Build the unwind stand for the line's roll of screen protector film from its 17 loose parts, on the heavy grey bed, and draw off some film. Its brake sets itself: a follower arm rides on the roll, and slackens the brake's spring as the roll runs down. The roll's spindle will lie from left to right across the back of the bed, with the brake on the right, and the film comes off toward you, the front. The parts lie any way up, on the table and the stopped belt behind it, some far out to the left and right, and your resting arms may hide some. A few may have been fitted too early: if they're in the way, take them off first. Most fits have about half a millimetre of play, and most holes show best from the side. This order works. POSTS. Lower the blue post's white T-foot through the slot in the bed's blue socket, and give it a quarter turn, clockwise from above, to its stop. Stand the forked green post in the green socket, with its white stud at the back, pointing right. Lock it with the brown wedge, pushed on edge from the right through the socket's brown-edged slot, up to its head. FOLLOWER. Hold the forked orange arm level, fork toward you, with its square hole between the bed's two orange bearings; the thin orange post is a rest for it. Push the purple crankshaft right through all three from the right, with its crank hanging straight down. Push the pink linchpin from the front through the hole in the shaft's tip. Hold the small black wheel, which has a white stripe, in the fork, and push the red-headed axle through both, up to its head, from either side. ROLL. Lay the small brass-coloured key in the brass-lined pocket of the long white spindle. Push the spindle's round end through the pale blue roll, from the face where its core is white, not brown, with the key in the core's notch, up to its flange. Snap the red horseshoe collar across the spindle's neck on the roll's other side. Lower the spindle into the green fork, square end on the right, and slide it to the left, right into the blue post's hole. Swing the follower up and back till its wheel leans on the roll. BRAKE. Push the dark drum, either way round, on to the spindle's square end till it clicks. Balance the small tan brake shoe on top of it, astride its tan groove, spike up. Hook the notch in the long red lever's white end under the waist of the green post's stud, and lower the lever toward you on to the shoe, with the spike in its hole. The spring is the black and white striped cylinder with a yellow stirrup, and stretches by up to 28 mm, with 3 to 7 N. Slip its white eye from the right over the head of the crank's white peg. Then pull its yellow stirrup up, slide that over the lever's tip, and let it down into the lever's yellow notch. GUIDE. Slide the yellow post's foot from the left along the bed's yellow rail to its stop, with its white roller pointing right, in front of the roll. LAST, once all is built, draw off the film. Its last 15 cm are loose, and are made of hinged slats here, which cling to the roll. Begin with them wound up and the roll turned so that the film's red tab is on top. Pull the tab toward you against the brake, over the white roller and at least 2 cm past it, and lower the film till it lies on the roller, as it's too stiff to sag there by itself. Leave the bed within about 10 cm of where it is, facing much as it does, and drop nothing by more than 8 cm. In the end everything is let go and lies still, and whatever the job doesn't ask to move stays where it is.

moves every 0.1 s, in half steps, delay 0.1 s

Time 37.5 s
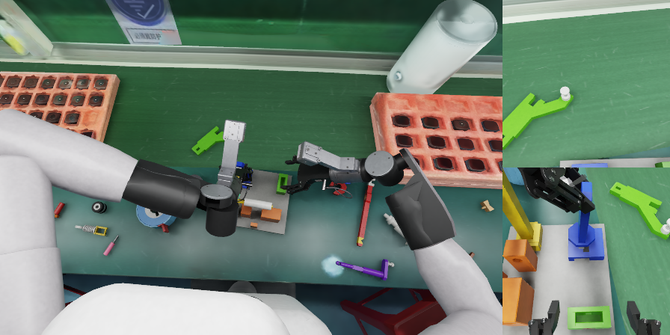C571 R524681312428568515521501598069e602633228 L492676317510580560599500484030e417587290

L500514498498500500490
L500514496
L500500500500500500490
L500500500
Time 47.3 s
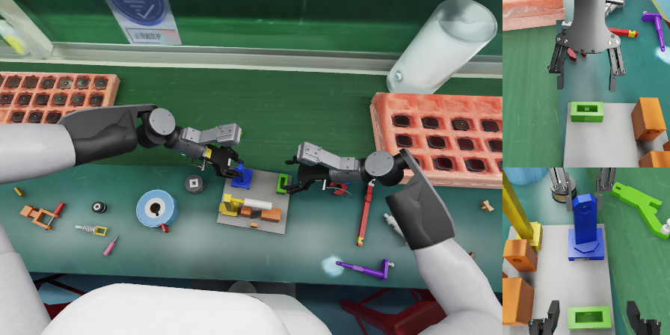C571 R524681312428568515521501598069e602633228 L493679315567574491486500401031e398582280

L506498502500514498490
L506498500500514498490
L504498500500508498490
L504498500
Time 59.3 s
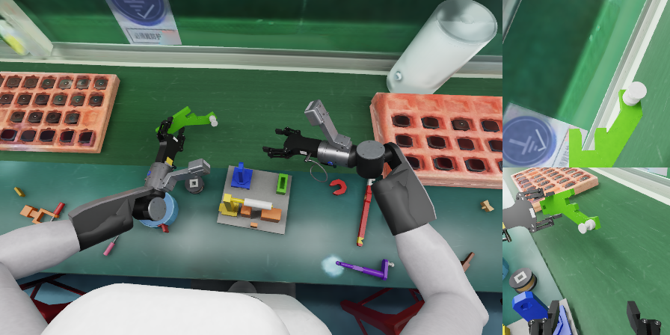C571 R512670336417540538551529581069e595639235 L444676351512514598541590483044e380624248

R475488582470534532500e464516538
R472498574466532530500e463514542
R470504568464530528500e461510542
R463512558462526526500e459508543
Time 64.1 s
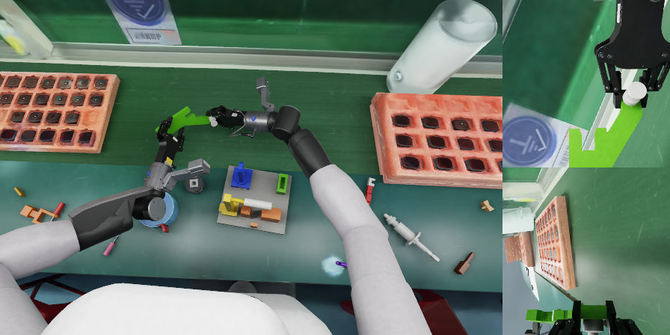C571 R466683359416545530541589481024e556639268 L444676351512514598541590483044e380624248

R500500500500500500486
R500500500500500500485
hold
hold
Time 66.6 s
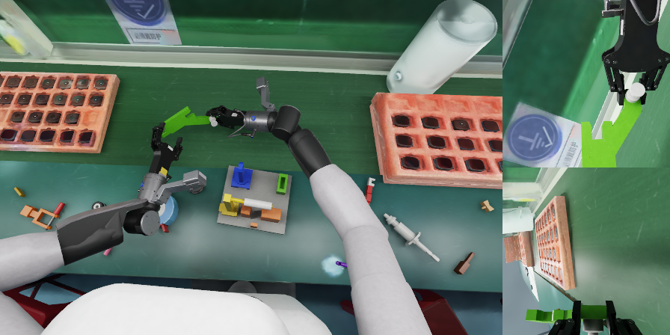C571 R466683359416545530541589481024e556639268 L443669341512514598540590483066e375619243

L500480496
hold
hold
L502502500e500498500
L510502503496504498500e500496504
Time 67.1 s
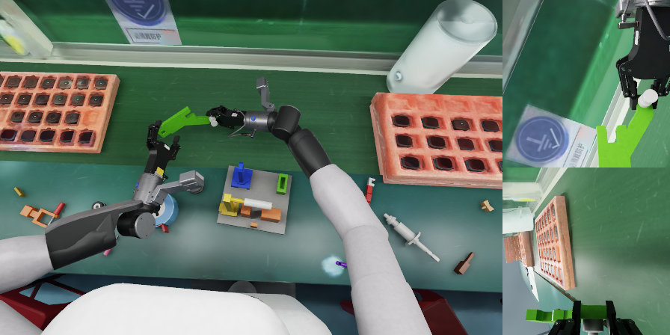C571 R466683359416545530541589481024e556639268 L443664339512513598541590483066e373616241

L525502509492510498500e500494508
L537500512490514499500e501490514
L547500513488516499500e501488520
L557500513486520499500e503484524
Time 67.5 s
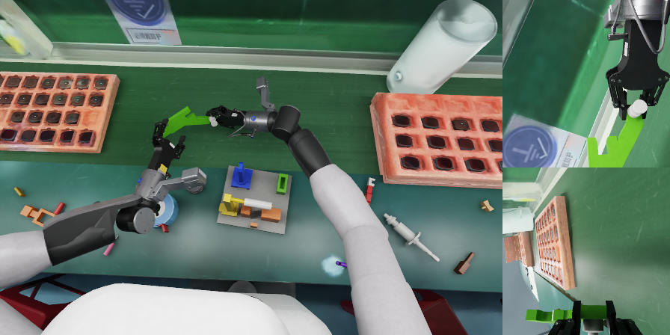C571 R466683359416545530541589481024e556639268 L448666341519520596539588474066e373615243

L565496510484524499500e504482526
L568494506480528501500e502478526
L572492500480530503500e504474528
L572490492480530505500e504470530
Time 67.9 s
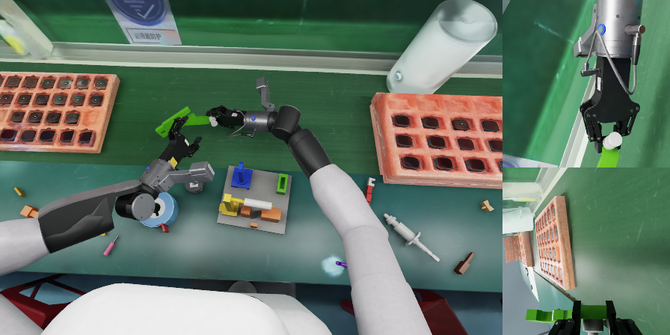C571 R466683359416545530541589481024e556639268 L461667342535534587532583455066e374611248

L569490484478532507500e504468528
L565486476479534509500e504466526
L556486471481532511500e503462524
L548486463481532513500e503460524
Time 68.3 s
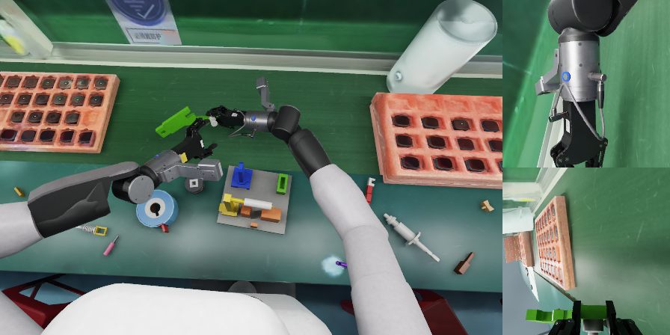C571 R466683359416545530541589481024e556639268 L474667337551550570515575436066e374604253

L537486458479532515500e503460520
L525484456481530517500e503460516
L517486455483528517500e503460514
L509488453483526519500e503462512
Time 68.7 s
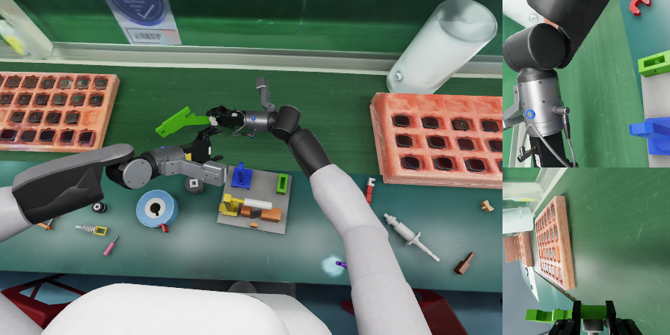C571 R466683359416545530541589481024e556639268 L480666327557566549491564424066e375597256

L501488458485522519500e503464510
L496486462489520517500e502468506
L492488466491518515500e500472504
L490490473493514512500e500478502
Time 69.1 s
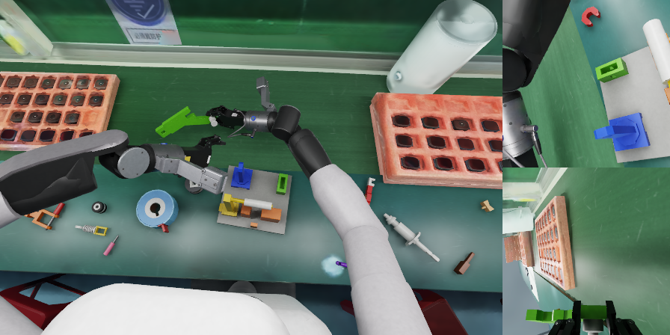C571 R466683359416545530541589481024e556639268 L480664318554578532471553420066e375590258

L493492480494508508500e502484502
L497496488496506504500e502490502
L500498494e502496502
hold
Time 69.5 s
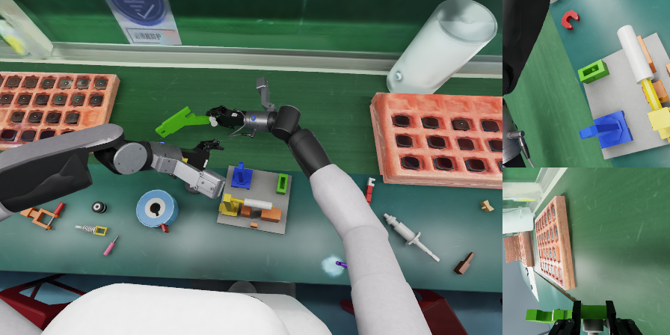C571 R466683359416545530541589481024e556639268 L478663314552582526464548420066e375587258

hold
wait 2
R531520490e519510485
R592554468e554526459
R616570461e567528448
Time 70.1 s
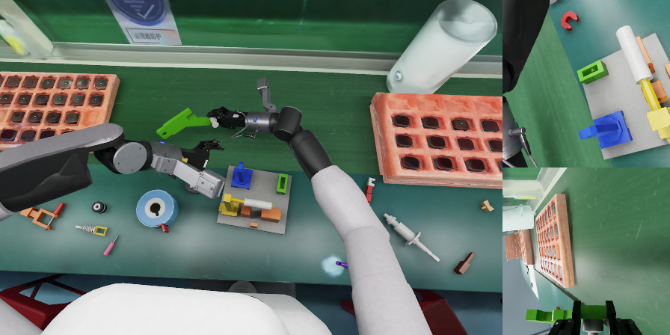C571 R469685358415544530541590483024e558640267 L478663314552582526464548420066e375587258

R573548476e540516467
R517512491
R498496500
hold
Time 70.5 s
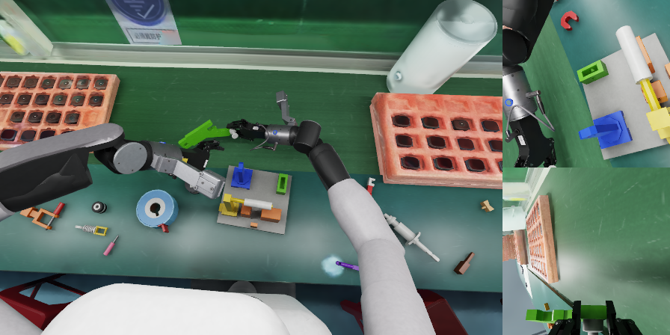C571 R481692354416545530541589482024e565643261 L478663314552582526464548420066e375587258

hold
R504494506504500500490e504498500
R517480519516498493490e516490505
R534458536531496486490e533476512
R547430551545492479490e549462517
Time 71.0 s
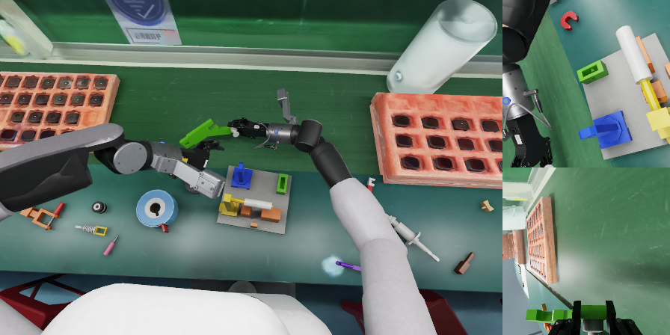C571 R483690356417545533544589489024e567641262 L478663314552582526464548420066e375587258

R555410553554486473490e561448520
R559394545564480470490e571436518
R560386526570472468490e581426511
R558392500570464464490e582418503
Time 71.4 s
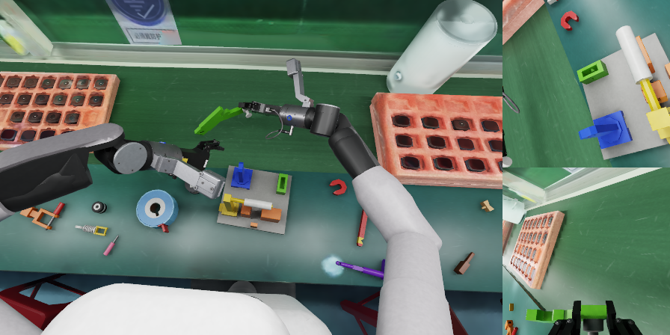C571 R493672365421545541558576529024e579631265 L478663314552582526464548420066e375587258

R555404475566458462490e582414493
R555424447560454460490e581414481
R559448422552450459490e576414469
R564470406542448459490e570420460
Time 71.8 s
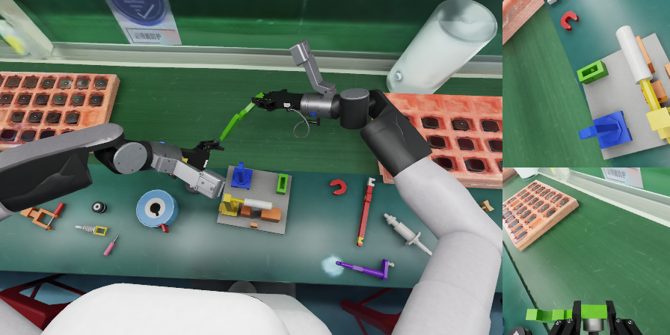C571 R504656357420548536556536575024e595616263 L478663314552582526464548420066e375587258

R568490398532450462490e559428454
R570506398524454464490e551438451
R570514402516460469490e543448451
R563516416508468473490e533460456
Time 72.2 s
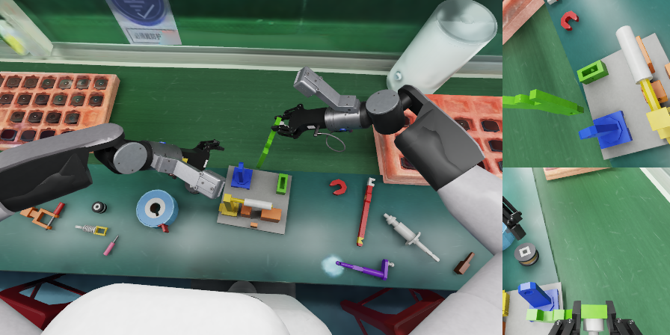C571 R517655336424562519530507595024e606603254 L478663314552582526464548420066e375587258

R550514435505478480490e524472464
R530506462503488490490e515484477
R513500485502496496490e507492490
R504500498
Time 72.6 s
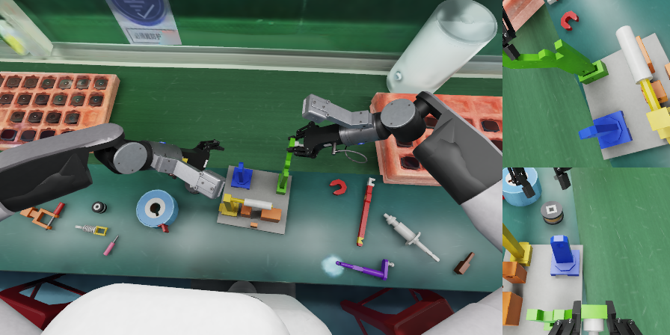C571 R525658325430570511517501599024e611597248 L478663314552582526464548420066e375587258

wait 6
R500502500
R500506500
R500510500
R500512500
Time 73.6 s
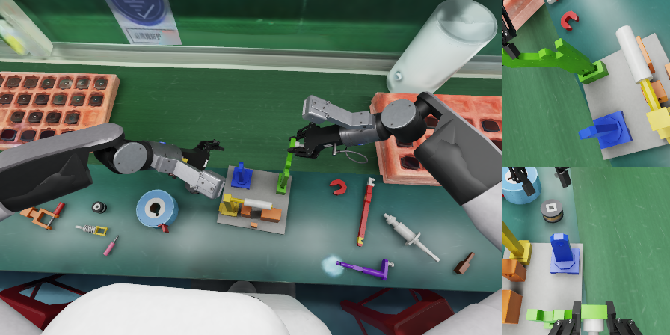C571 R525658325430571512517500599024e611597248 L478663314552582526464548420066e375587258

R502510500
R500508498
R500510498
R500510498
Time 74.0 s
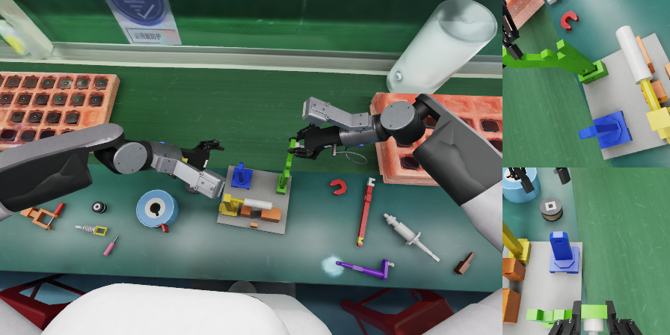C571 R525659325430571512517500599024e611597248 L478663314552582526464548420066e375587258

R500510500
R500510500
R498512500
R498512498
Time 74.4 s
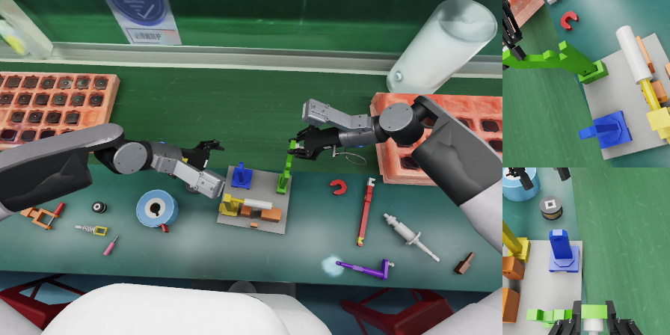C571 R525661325430571512517500599024e611598248 L478663314552582526464548420066e375587258

R500512498
R500508500
R500508500
R500510500
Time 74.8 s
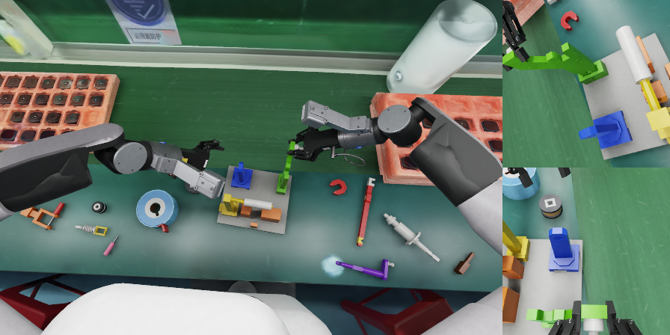C571 R525662325430571512517500599024e610598248 L478663314552582526464548420066e375587258

R500512500
R500512500
R500512500
R500512500
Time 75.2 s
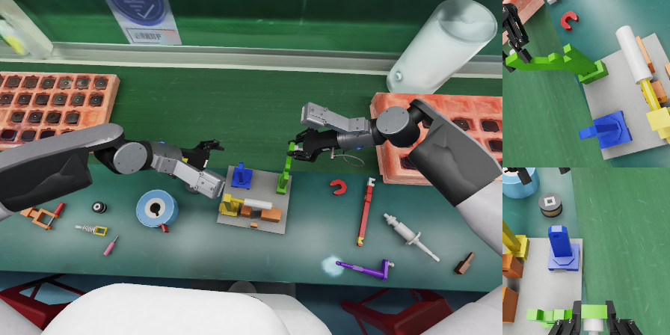C571 R525664325430571511517500599024e610599249 L478663314552582526464548420066e375587258

R498512500
R498510500
R500510500
R500510500
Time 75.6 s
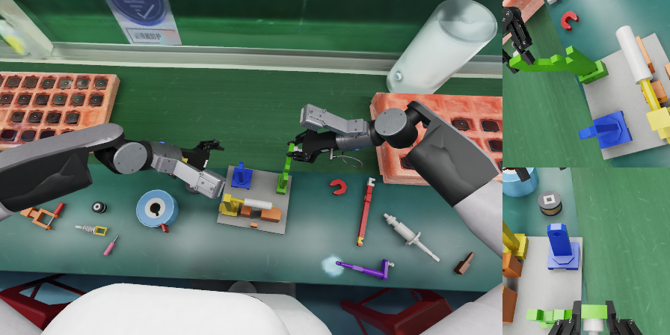C571 R525666325430571511517500599024e610599249 L478663314552582526464548420066e375587258

R500512500
R500512500
R500510500
R500508500
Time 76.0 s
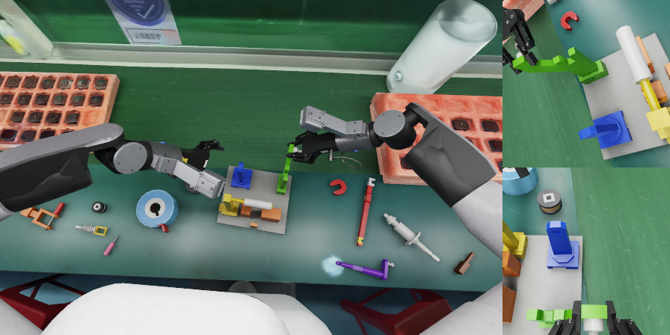C571 R525667325430571511517500599024e610600249 L478663314552582526464548420066e375587258

R500508500
R500508500
R498508500
R498506500
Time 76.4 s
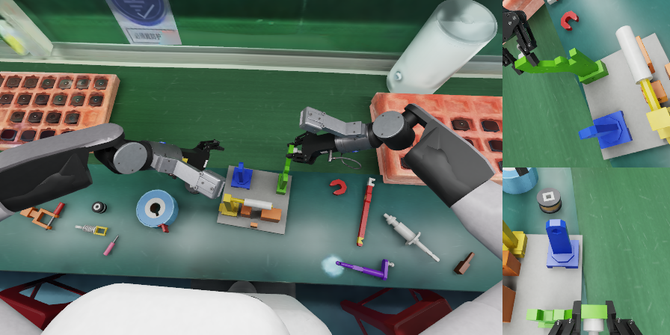C571 R525668325430571511517500599024e610600249 L478663314552582526464548420066e375587258

R500506498
R500506498
R500506498
R500506498
R500506498
R500506498
R500506498
R500506498
R500506498500500500524
R500506498500500500524
R500506498498500500519
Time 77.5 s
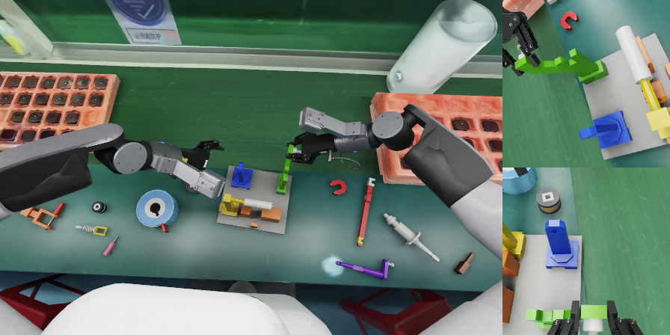C571 R525668325430570512517500599034e610600249 L478663314552582526464548420066e375587258

hold
hold
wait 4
R526464496
R550428493
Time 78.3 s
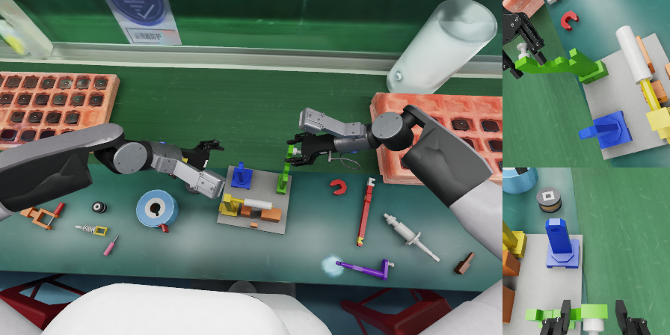C571 R526668324430571510516502599046e610600249 L478663314552582526464548420066e375587258

R548400503504502500524
R530392506506502500524
R512430505504500500516
R504470506
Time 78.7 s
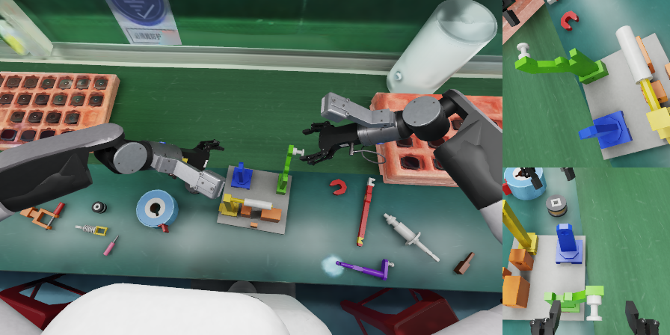C571 R533652323430571511516501599067e613595244 L478663314552582526464548420066e375587258

R500496502
R500496502
R500496502
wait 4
R498500500e500502498
R490498503502500502500e498504502
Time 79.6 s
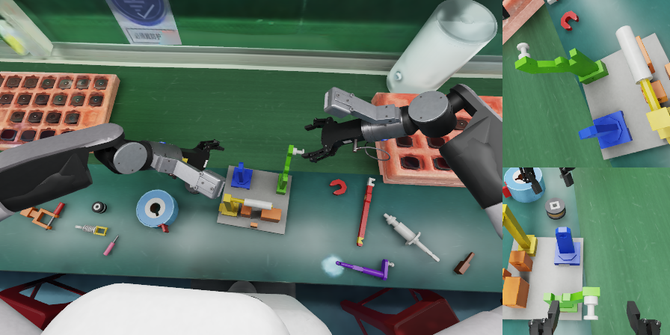C571 R533650323430571511517501599069e613594243 L478663314552582526464548420066e375587258

R478498505504500504500e496510506
R464498508504500506500e495516510
R455496511503500510500e491524515
R445494511503502512500e489530517
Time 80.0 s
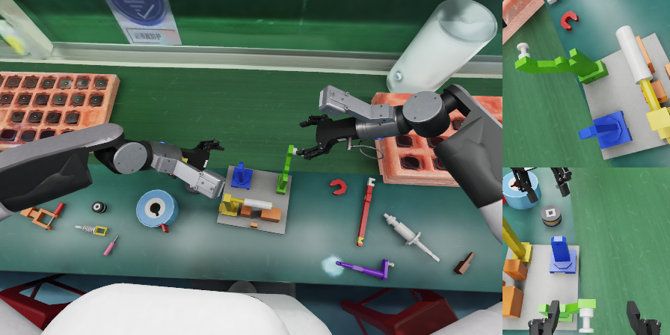C571 R529649325428568514517498599069e612597245 L478663314552582526464548420066e375587258

R439492514505504514500e487536517
R433488512505504516500e485544515
R429484514505506520500e481550515
R429480516503508522500e479558511
